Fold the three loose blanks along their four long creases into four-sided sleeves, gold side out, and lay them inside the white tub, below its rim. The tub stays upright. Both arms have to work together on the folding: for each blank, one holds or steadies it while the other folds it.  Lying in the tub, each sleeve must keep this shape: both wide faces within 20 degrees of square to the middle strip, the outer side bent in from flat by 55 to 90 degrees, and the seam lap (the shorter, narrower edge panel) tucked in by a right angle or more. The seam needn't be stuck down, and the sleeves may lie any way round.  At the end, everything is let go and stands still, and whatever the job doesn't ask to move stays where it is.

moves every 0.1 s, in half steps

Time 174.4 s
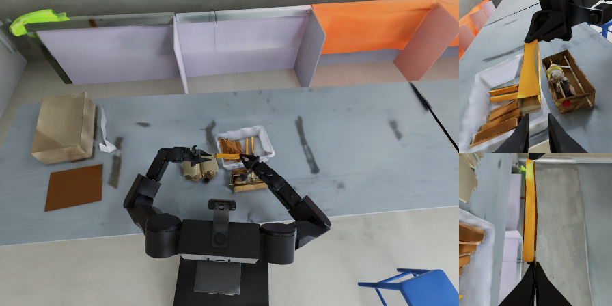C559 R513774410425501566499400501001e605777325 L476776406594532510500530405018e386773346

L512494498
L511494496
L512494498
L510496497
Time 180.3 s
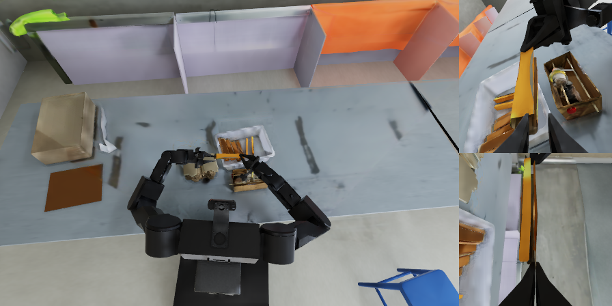C559 R513774410425501566499400501001e605777325 L481775404595530512500539408018e388777345

L472496499
L452492499
L433490498
R520498507490512507500 L425484496499498503508
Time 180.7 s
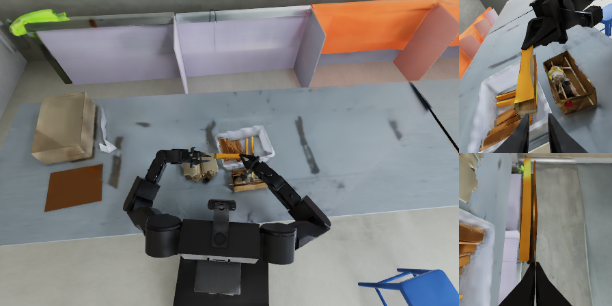C559 R513774411426502567500400502001e605777325 L474773403595530512499540408020e384775342

R537496514481522515500 L426482495499498503508
R535498515478526519500 L428482494498498501509
R529506516476528518500 L428482494500496500505
R519510515476526518500 L451492497e460462481
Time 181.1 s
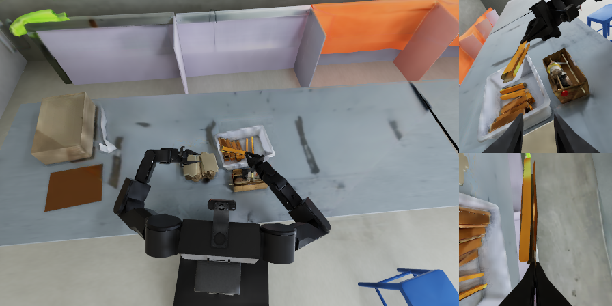C559 R520774415438506579510402516001e605779322 L463769402595529512499540408029e377770338

R509506516477526521500 L477500499e473468492
R506508515477526521500 L491506496499502507500
R507512517477526521500
R510510518477526521500 L497492504
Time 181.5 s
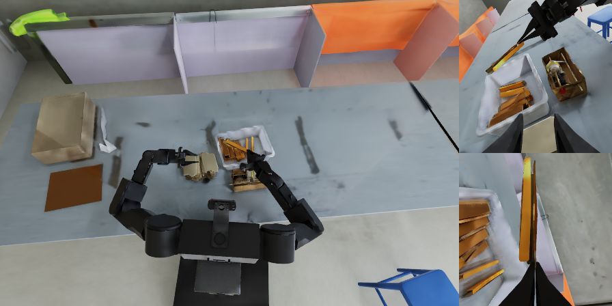C559 R523776419456513589530409528001e598785323 L460770401595529512500539408029e374767337

R511512519477526520500 L497492504
R511514519477526520500 L496496502
R511516521475526521500 L496498500
R512520523475528521500 L496498500e491484500
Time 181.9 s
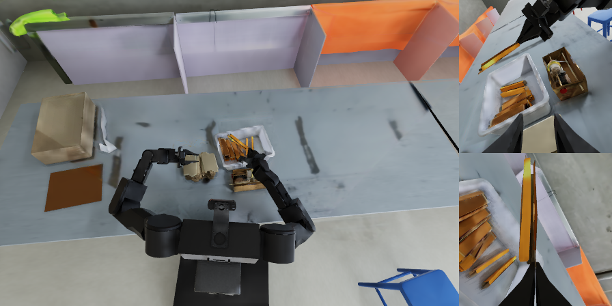C559 R526778423471524593547419535001e591790324 L460769401595529512500539408029e374766337

R516522525474528519500 Le491486500
R514520526475528521500
R520518528478530519500
R523522533479532516500
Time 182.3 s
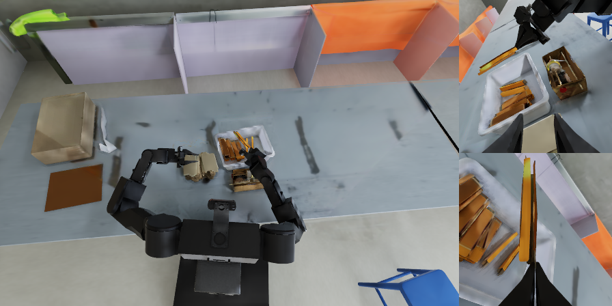C559 R529783426487537592563432537001e582794327 L459769401595530512500539408029e373765337

R526524538482534512500
R530528543483536511500
R532534542484536509500
R535538543483538507500
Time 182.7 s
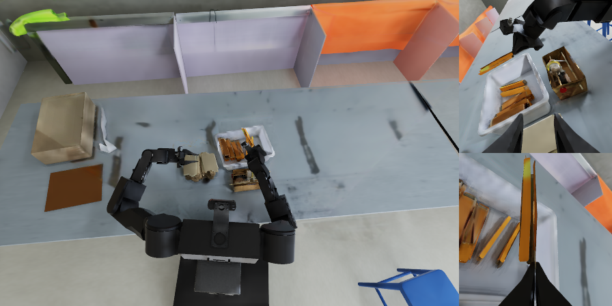C559 R535789433507548588576440527001e573797331 L460769401595530512500539408029e373765337

R535538543483538507500
R529532541483534507500
R525530534485530506500
R522524529489524504500e460498526 Le494488501
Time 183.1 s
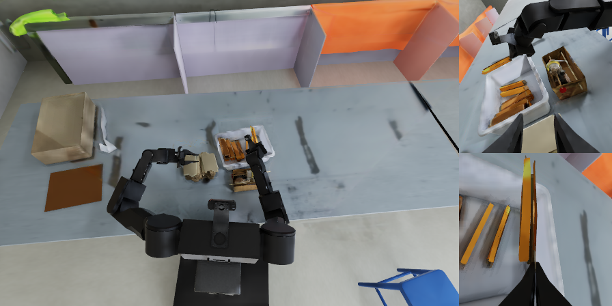C559 R541795439524556579582445514001e565796336 L460769401595530512500539408029e373764337

R512516518492514502500 Le494488501
R510514515495512503500 L496502500
R513508516495514503500
R511510517495514503500
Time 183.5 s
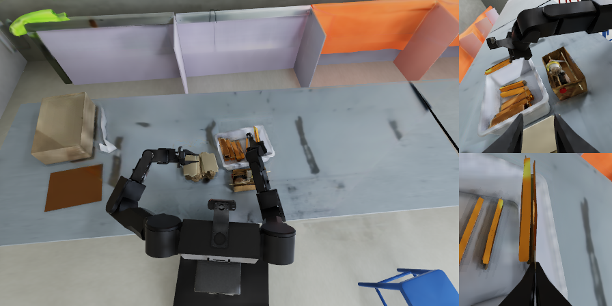C559 R543798441530560574584447509001e562796338 L460769401595530512499539408029e372763337

R507506517496510502500
R508510514494510501500
R512508514494512501500
R510506515496512502500
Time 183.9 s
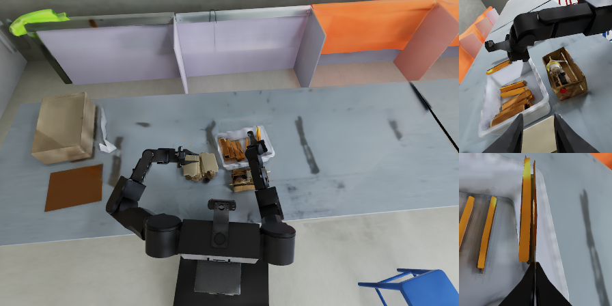C559 R545799443534562570585448505001e559795340 L460769401595530512499540408029e372763338

R504504511498506501500
R501502506
R500500504
R500496504
R500496504
R501496506
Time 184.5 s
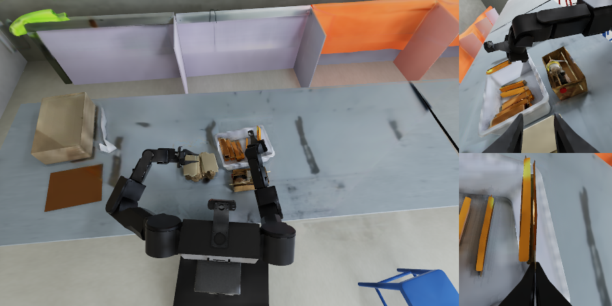C559 R546800443535563569585448504001e559795341 L460769401595530512499539408029e372763337

R500498504
hold
hold
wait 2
R500526500489502506500
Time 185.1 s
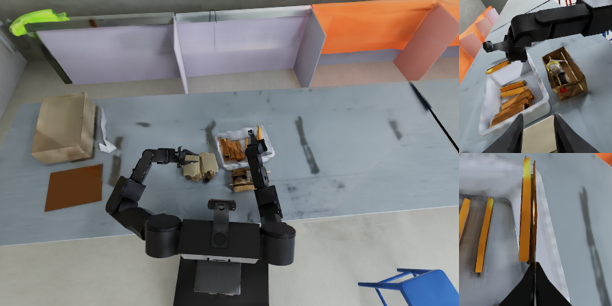C559 R546800444535564568586448504001e558795342 L460769401595530512499539408029e372763337

R499550498479502511500
R499562498475500513500
R501560497479500511500
R501550497484500509500
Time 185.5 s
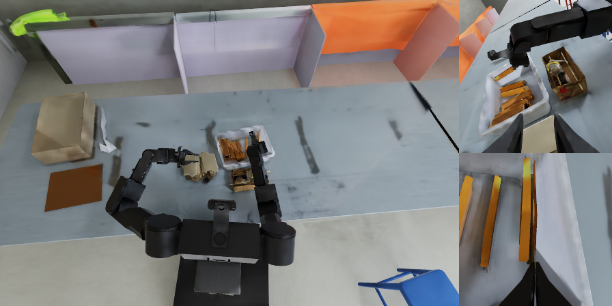C559 R546810444531575559589455509001e557794343 L460769401595530512499539408029e372763337

R497540499488500507500
R496528500492498507500
R496522500494498506500
R498510501
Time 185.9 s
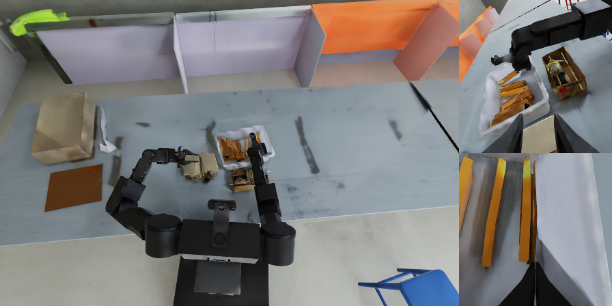C559 R546816443530579554590458512001e557794343 L460769401595530512499539408029e372763337

R498504501
R496500502499500503517
R496500502499500503517
R496500500501500502514
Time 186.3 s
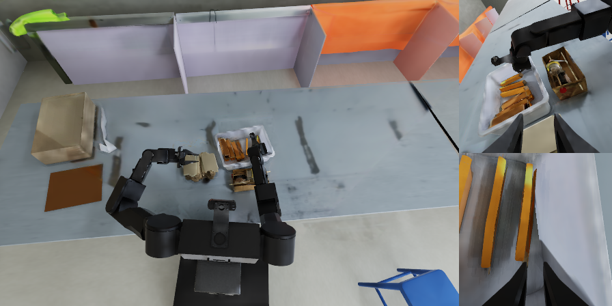C559 R546816443530579554590458512016e557794344 L460769401595530512499539408029e372763337

R496500500
hold
R496502500
R497500499
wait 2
R496486493505500497500
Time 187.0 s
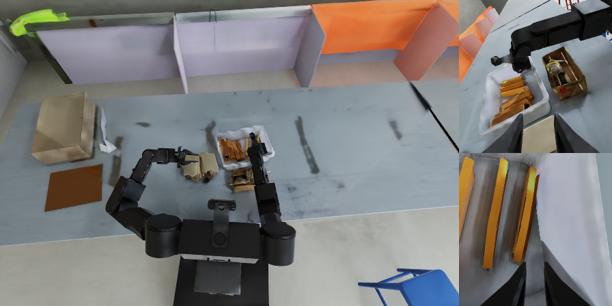C559 R546816444529579554590458512017e557794343 L460769401595530512499539408029e372763337

R494472489511500494500
R493452488519498492500
R492454481518498488500
R496448480524500485505
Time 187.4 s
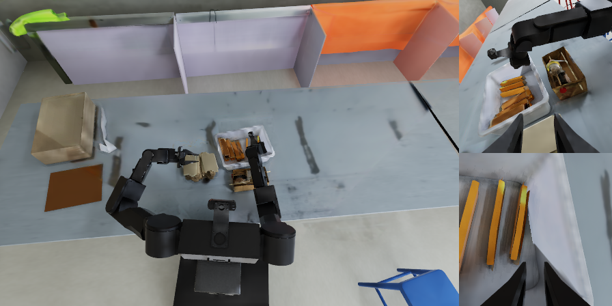C559 R544806442532570563588454506018e557795341 L460769401595530512499539408029e372763337

R498438483527500483505
R496432484529498482507
R499430485531498481505
R505430484531500481507
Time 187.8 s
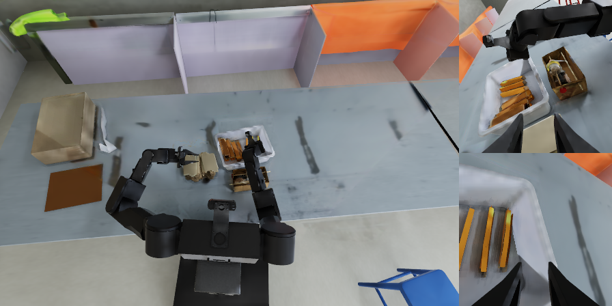C559 R542792441539552576583445496026e557797339 L460769401595530512499539408029e372763337

R505434484530500479505
R504462486517498486500
R504492491503498494500
R510506493
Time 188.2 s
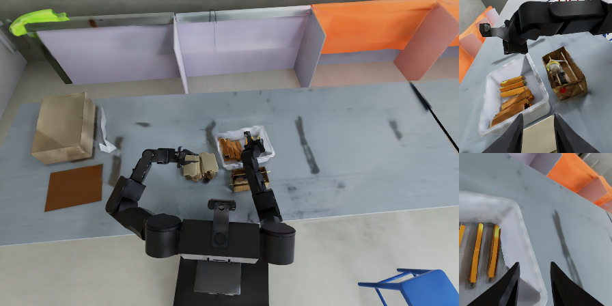C559 R542785440541542581580441490029e558797338 L460769401595530512499539408029e372763337

R511508492
R511508494
R510508493
R506506494
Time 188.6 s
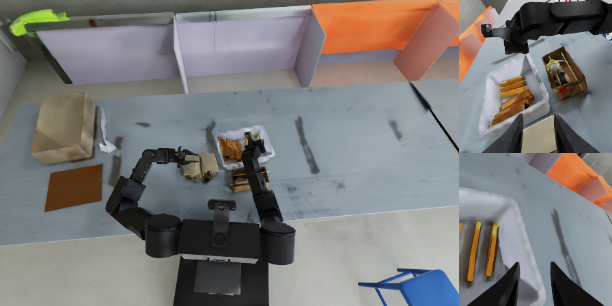C559 R543786439542542581579440490029e559797338 L460769401595530512499539408029e372763337

R501502497
hold
hold
hold
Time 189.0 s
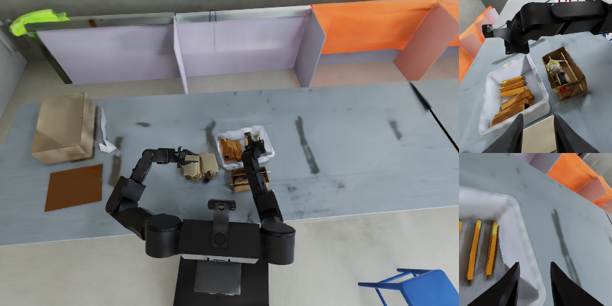C559 R543786439542542581579440490029e559798337 L460769401595530512499539408029e372763337

hold
hold
hold
hold
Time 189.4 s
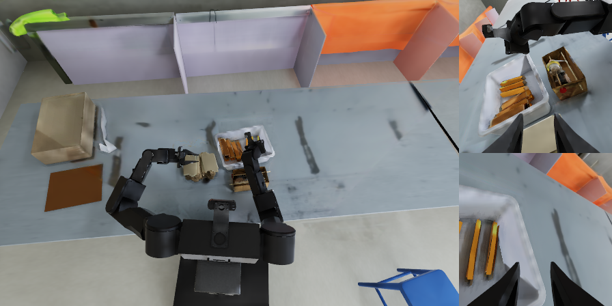C559 R543786439542542581579440490029e559798337 L460769401595530512499539408029e372763337

hold
hold
hold
hold
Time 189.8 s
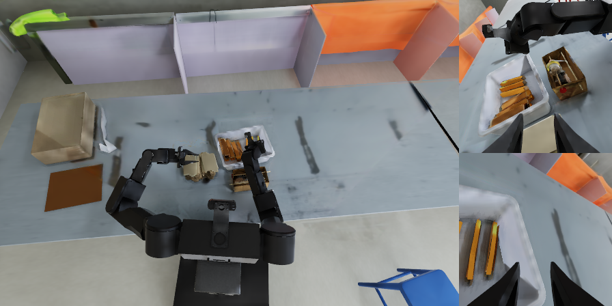C559 R543786439542542581579440490029e559798337 L460769401595530512499539408029e372763337

done
